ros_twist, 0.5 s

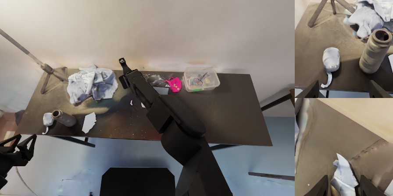R 643 24 20, 51 30 -81, 51 -86 0, 35. L 308 357 149, 87 1 -50, 1 -100 0, 55. Camera 229 -97 659, 43 2 -90, 1 -100 -2

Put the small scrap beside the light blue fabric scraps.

right_twist: {linear: {x: -0.003, y: -0.005, z: 0.054}, angular: {x: 0.00, y: 0.01, z: 0.01}}
right_gripper: {position: 0.041}
left_twist: {linear: {x: 0.000, y: 0.000, z: 0.000}, angular: {x: 0.00, y: 0.00, z: 0.00}}
left_gripper: {position: 0.056}
